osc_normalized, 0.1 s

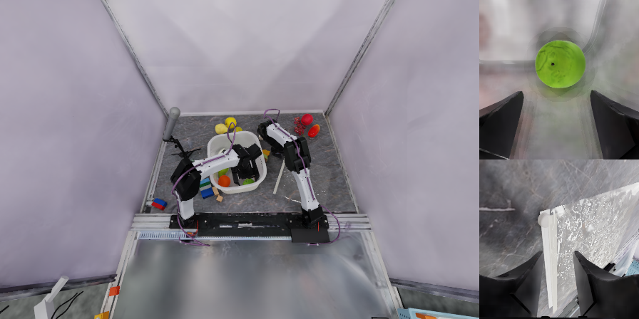R 369 -221 46, -2 -64 -77, -28 -73 62, 37. L 194 2 91, 6 -8 -99, 20 -98 10, 80. Camera -165 11 957, 49 3 -87, 1 -100 -3

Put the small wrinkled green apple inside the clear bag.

[0.000, -0.002, -0.007, 0.000, 0.000, 0.000, 0.16, 0.000, -0.009, -0.035, 0.000, 0.000, 0.000, -0.91]
